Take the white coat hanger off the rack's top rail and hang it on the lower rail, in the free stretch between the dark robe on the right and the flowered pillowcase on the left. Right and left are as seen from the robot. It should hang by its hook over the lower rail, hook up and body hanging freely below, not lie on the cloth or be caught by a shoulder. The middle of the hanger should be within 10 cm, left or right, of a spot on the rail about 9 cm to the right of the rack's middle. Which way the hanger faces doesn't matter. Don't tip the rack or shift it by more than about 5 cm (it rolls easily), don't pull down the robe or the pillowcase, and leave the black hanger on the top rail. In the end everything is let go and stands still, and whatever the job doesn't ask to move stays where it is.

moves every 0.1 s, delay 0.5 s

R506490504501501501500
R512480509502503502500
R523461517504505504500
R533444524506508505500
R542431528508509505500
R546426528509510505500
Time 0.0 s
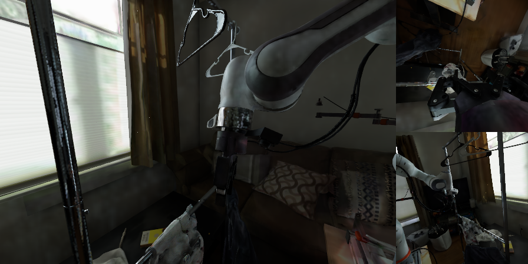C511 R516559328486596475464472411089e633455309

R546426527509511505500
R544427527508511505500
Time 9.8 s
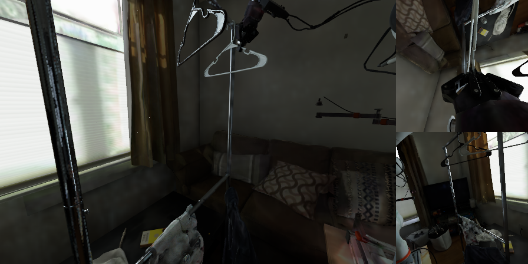C511 R549438436472585544416500446007e618457330

R512498467503499500493
R511503468
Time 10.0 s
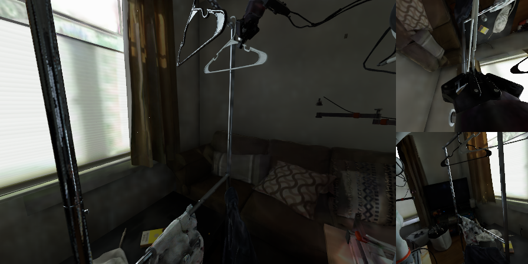C511 R549434435470583546416500446007e618457330

R510505469501500499493
R509505471
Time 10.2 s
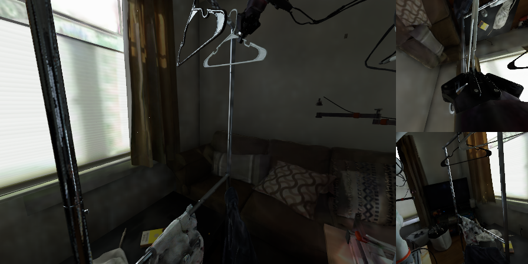C511 R549429434468581549417500445007e620457328

R506506478
R506506481501501499493
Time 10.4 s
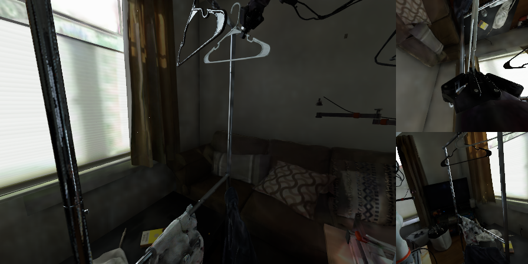C511 R551426429466580550417501444007e622456325

R504506483
R504505484
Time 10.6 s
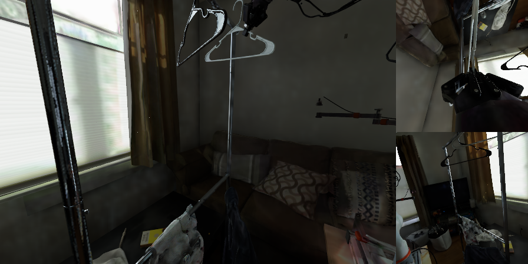C511 R553426425466580550418501442007e625455321

R504504484
R504503484
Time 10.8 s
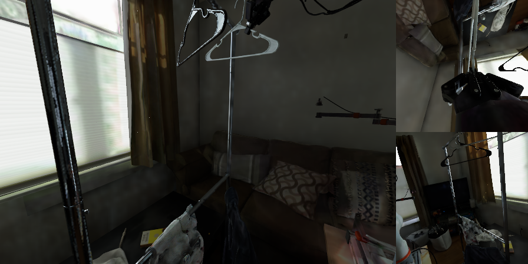C511 R554426422465580549419501441007e628455319

R504503484501502500493
R504504485
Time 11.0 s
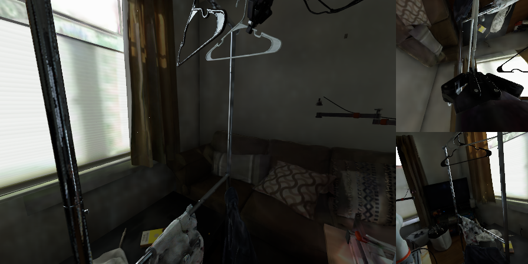C511 R555426420465580549419501441007e629455317

R504504488
R503504490
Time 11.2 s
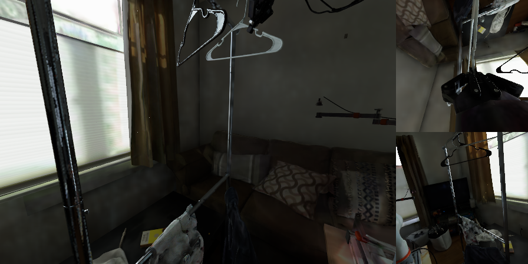C511 R555426418465580548420501440007e630455316

R501504492
R500505493
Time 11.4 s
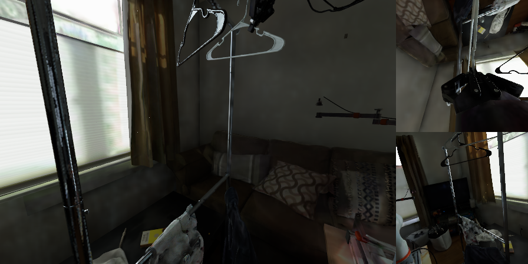C511 R556426417465580548420501440007e631455315

R500505493
R500503494
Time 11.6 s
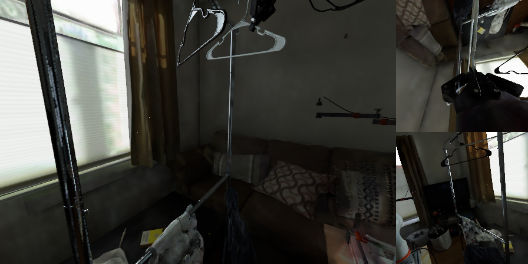C511 R556426416465580548420501440007e632455314

R500501497
hold
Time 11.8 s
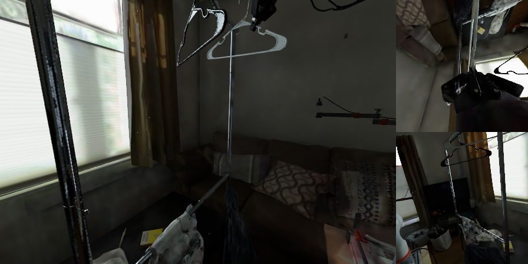C511 R556426415464580548420501440007e633455314

hold
R500500502
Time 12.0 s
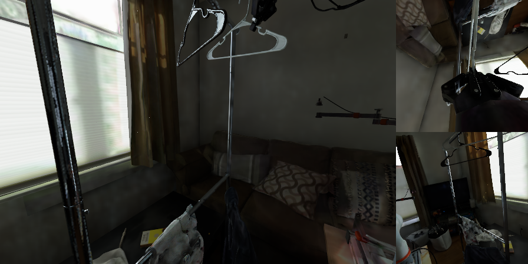C511 R556426415465580548420501440007e633455313

R499500502
hold
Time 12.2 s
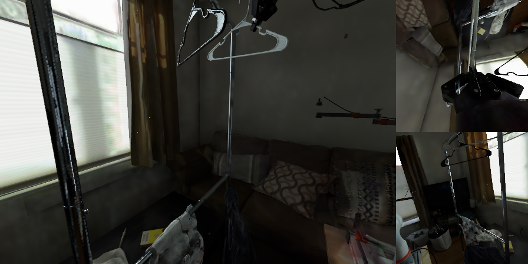C511 R556427413466580549419502441007e634455312

hold
hold
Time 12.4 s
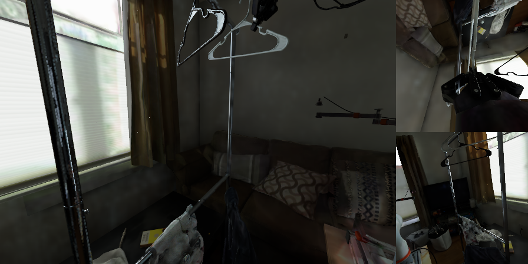C511 R557427413466580550419502442007e635455311

hold
hold
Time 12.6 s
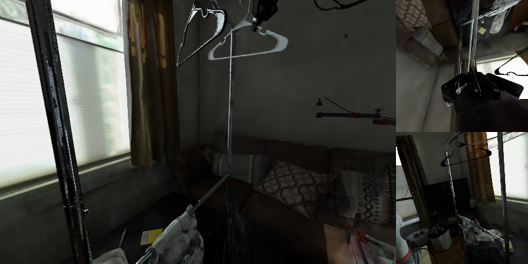C511 R557427413466580550419502442007e635455311

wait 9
R502508491499500499493
R505517481498500498493
R507527470496500497493
R510535461495500497493
R513540455494500497493
R513534462495500497493
R514536461495500497493
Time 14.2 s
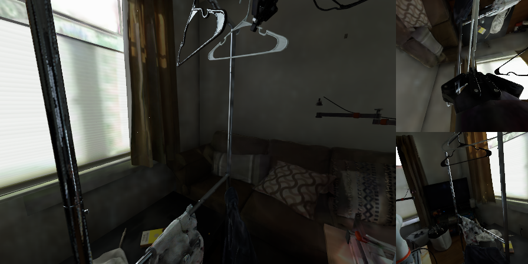C511 R556427413466580550419502442007e635455311

R513539460495500496493
R512544457494500495493
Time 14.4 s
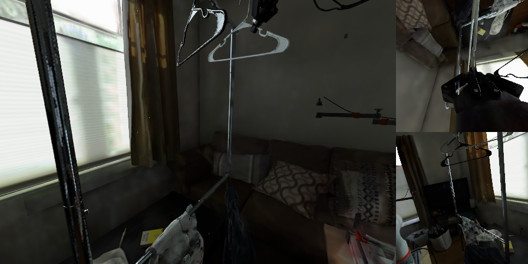C511 R556430410467581548419502442007e637455309

R511538463495500496493
R510539463495501496493
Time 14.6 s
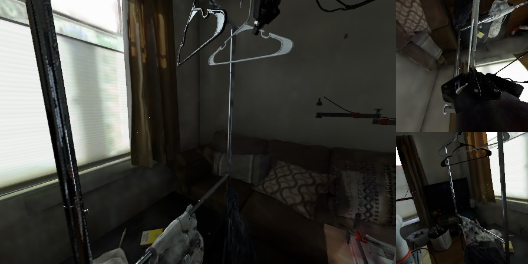C511 R557434406467582546419501441007e640455306

R510541462494501495493
R509546459493501495493
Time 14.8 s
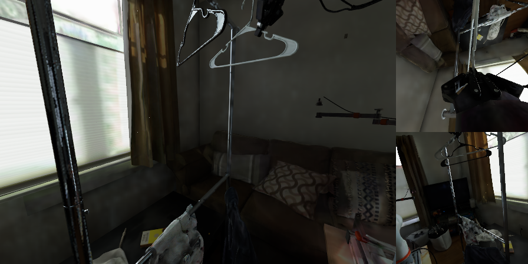C511 R558437402468584545419501441007e643456303

R508538466494500496493
R507540466494500496493
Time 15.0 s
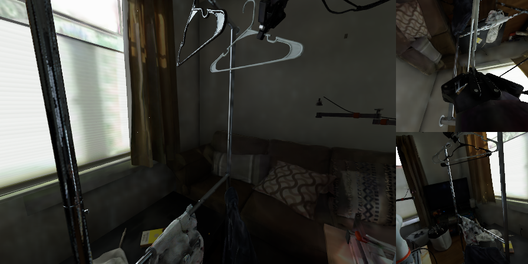C511 R558442397470585543419501441007e645457300

R506542464493500495493
R504547461491500494493
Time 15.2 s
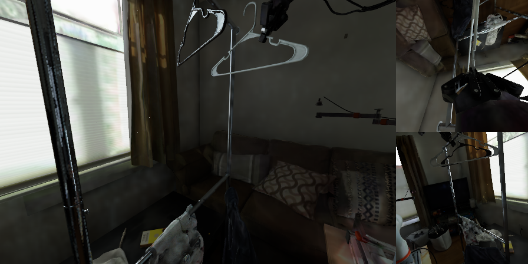C511 R559446393471587541419501441007e648458297

R503540466492500496493
R501541466492500496493
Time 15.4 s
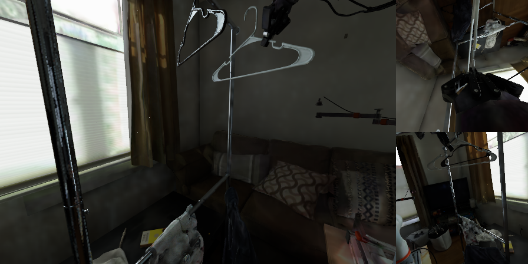C511 R559451389473588538419501441007e650459295

R500543465491501496493
R499548463490501495493
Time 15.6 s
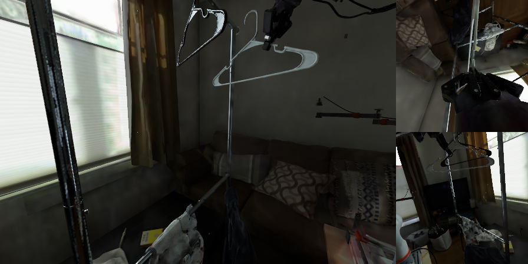C511 R559455385475590537419501441007e651460293

R499540468491500496493
R498542469491500496493
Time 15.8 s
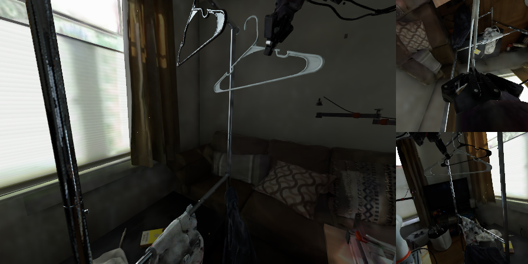C511 R559461381478591534419502441007e652460292

R498544469490501496493
R496549468489501495493
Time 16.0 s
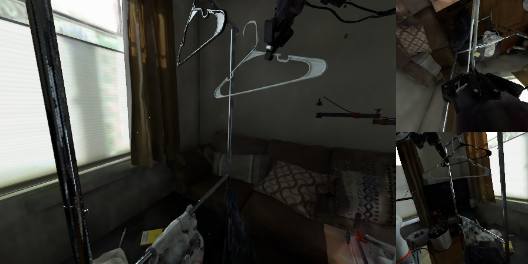C511 R559465379480593532419503442007e653461291

R498541472491501496493
R497542473491501496493
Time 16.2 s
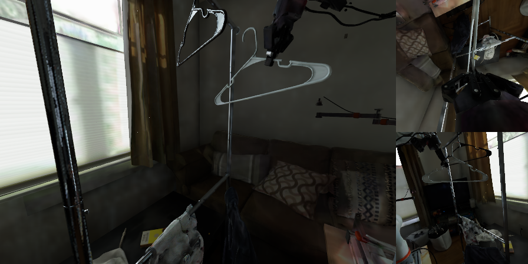C511 R558471375483594528419503442007e654461290

R496544474491501496493
R494549473490502495493
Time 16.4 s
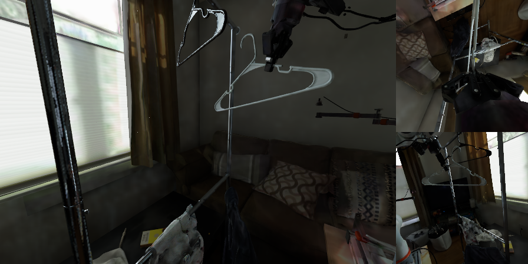C511 R557476372485596525419503442007e654461290

R495541478492502496493
R492543480492502496493
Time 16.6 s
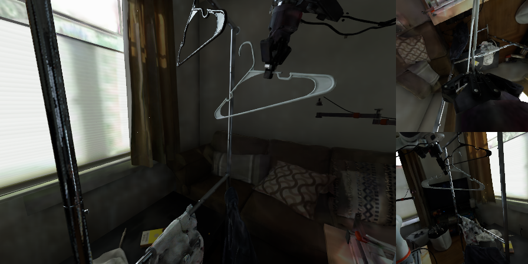C511 R556482369488597522419503442007e654461290

R491545481492502497493
R489550480491502497493
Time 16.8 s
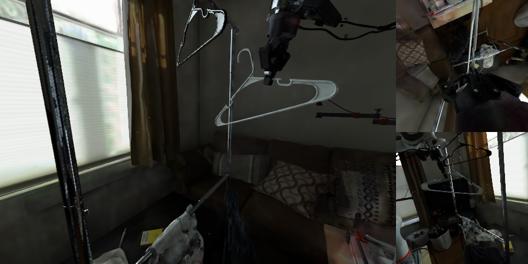C511 R555487367490598519419503442007e654461290

R491542483493502498493
R491543483493503498493
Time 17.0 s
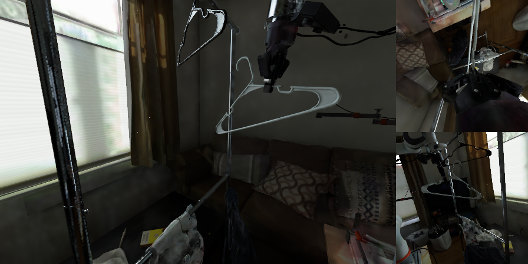C511 R554493364493599515418503442007e653461290

R491545483493503498493
R490549481493503498493
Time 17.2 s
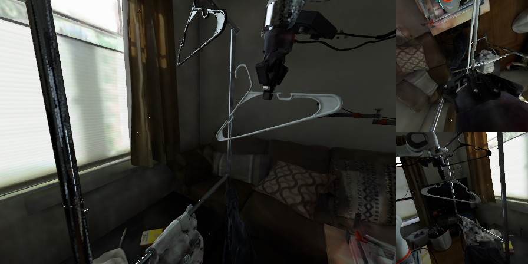C511 R553498363496599512418504443007e653461290

R492542484494503498493
R493543483494503498493
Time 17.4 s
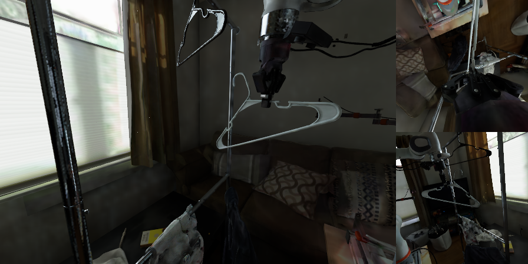C511 R552504361498600509418503443007e652461291

R492545482494504498493
R492549481493504498493
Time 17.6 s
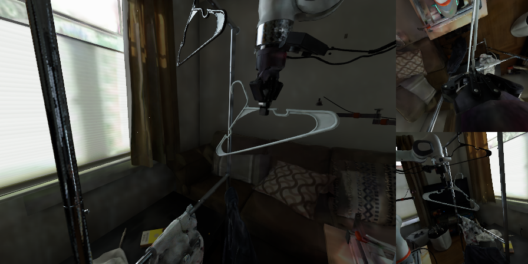C511 R550509360500600507417503444007e651460292

R494541483494504499493
R494542482495504499493
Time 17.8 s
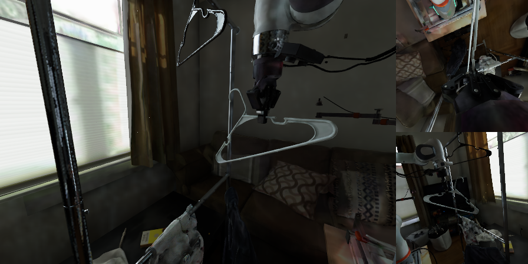C511 R549515358501600504417503444007e650460292

R494543480496505500493
R493548477496505500493
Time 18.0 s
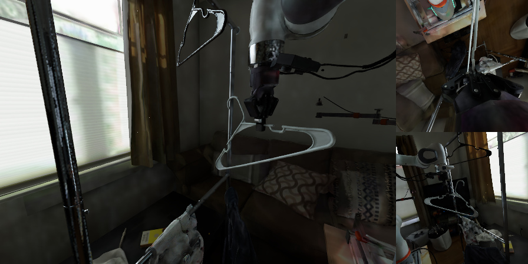C511 R548521357503600502416504445007e648459293

R496540479497505500493
R497542480498505500493
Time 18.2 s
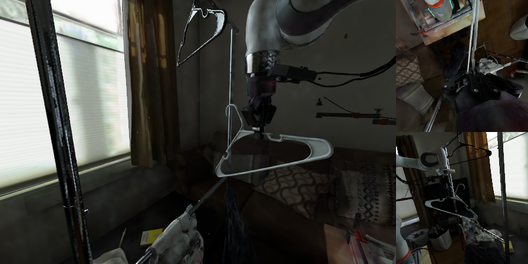C511 R546527356504600500416504446007e647459294

R497544481499505501493
R496549480499506501493
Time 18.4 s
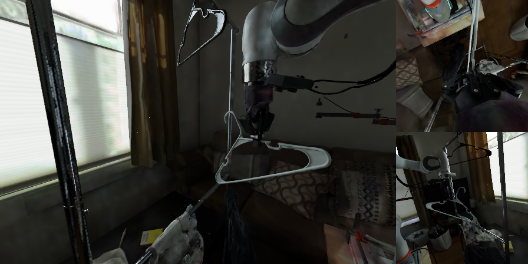C511 R545532354505600499415503447007e646458295

R498541482499505501493
R498542486500505501493
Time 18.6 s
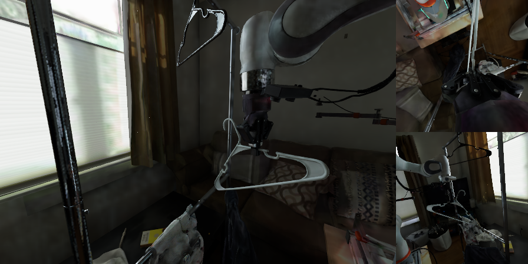C511 R543538352505600498414503448007e645458295

R497544491502504502493
R496550493503504502493
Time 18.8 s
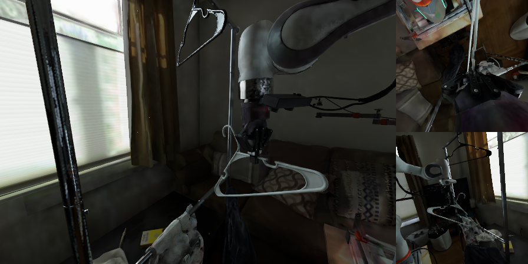C511 R542543351505600498414503449007e644458296

R499542493502504501493
R499543498502503501493
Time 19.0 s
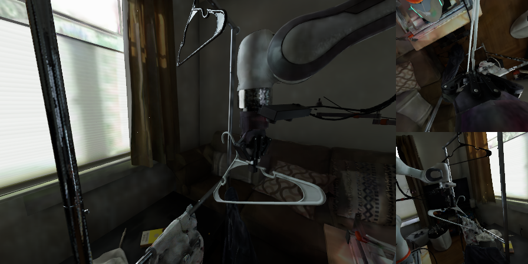C511 R541549349505600498413503451007e643457296

R498544504504503502493
R497548509505503502493
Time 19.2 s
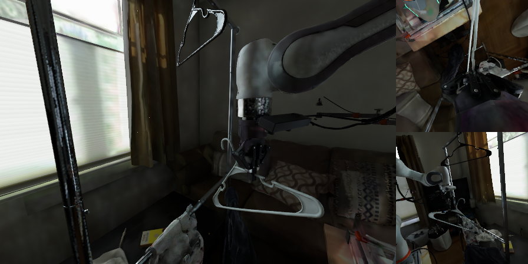C511 R540555348504600499412503452007e642457297

R501541508504502500493
R501542512505502500493
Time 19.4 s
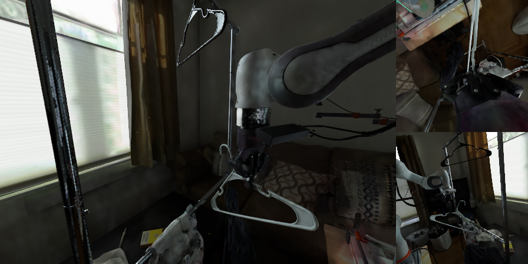C511 R538561347503600501412503453007e640457297

R499542516506502501493
R498546519507502501493
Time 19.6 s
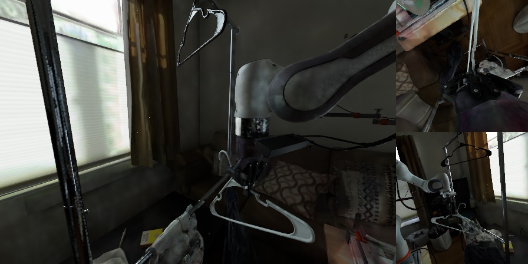C511 R536566347501600502412502453007e637456299

R501539514505502500493
R500540516505502501493
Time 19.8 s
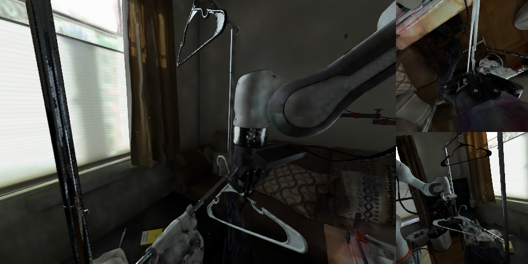C511 R535572348499600505411502454007e634456300

R498540519506502502493
R496544522507502502493
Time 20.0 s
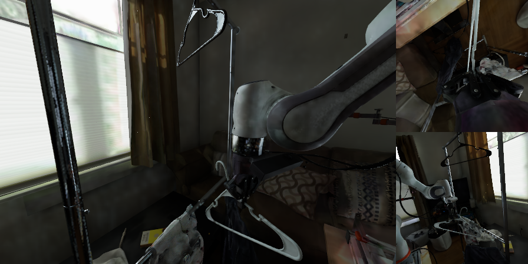C511 R533577350499600507411502454007e631455303

R499537517505502501493
R497537517505502502493
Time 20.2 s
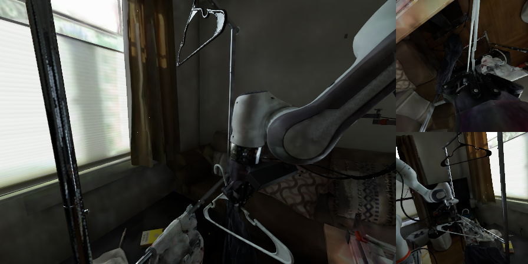C511 R532583352497599511411503454007e626455305

R494536521505502503493
R490538526507502504493
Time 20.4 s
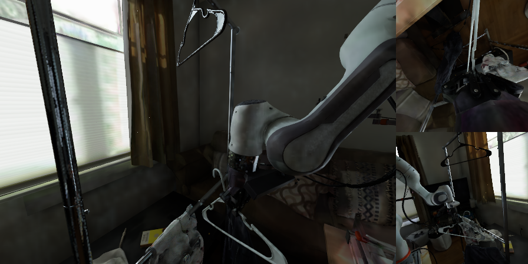C511 R531588355496599514411503454007e622455309

R492531521504503503493
R490532524504503503493
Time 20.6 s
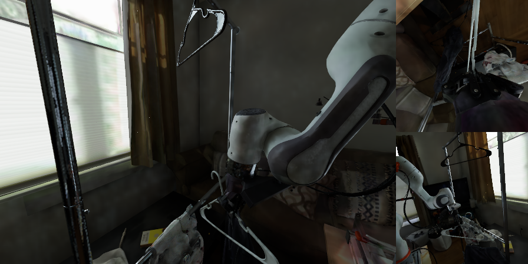C511 R529593358495598518411504454007e617456313

R487531528504503504493
R484531532506502505493
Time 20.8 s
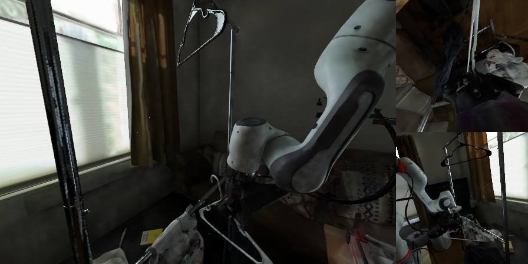C511 R529598361494597522411504454007e613457318

R482531535506502505493
R479530537507502506493
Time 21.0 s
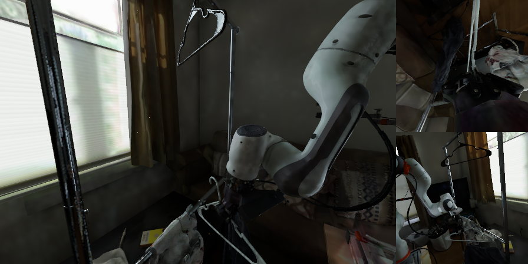C511 R527603364491596526412505454007e610458324

R481524531505502505493
R482527527506502505493
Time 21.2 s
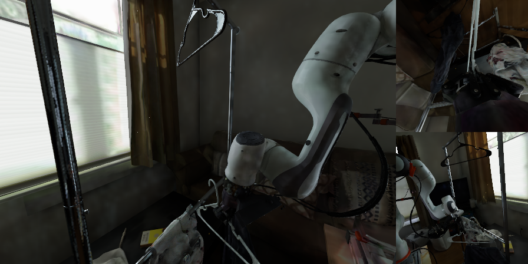C511 R526607368490595528411504454007e606460330

R484528523506502505493
R489523516505501504493
